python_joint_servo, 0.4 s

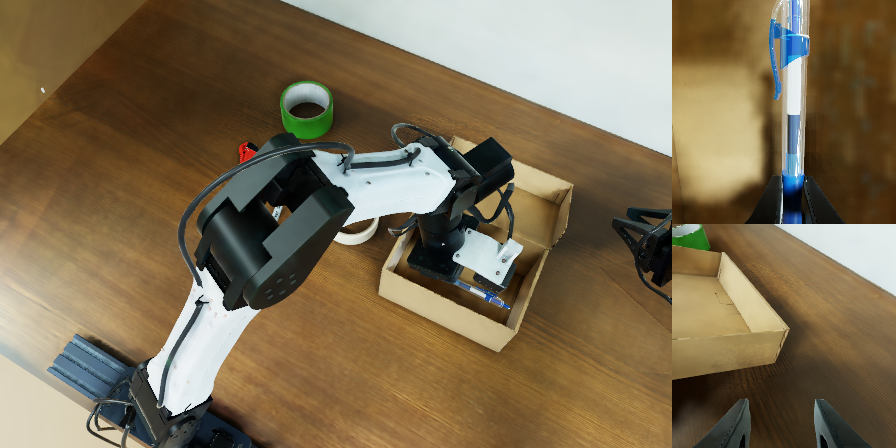R joints -7 132 93 -13 -63 -42, 535 -162 102, 38 85 -36, 88 -45 -14, 33. L joints -26 124 90 -50 14 64, 370 29 32, -2 -27 -96, -100 0 2, 10. Camera 1 10 811, 41 23 -88, 49 -87 0
right.servo_j([-0.117, 2.312, 1.628, -0.233, -1.093, -0.726])
right.gripper.move(0.033)
left.servo_j([-0.451, 2.157, 1.565, -0.868, 0.239, 1.109])
left.gripper.move(0.010)

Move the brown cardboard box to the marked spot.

right.servo_j([-0.117, 2.313, 1.629, -0.236, -1.093, -0.726])
right.gripper.move(0.034)
left.servo_j([-0.449, 2.172, 1.560, -0.870, 0.227, 1.096])
left.gripper.move(0.000)
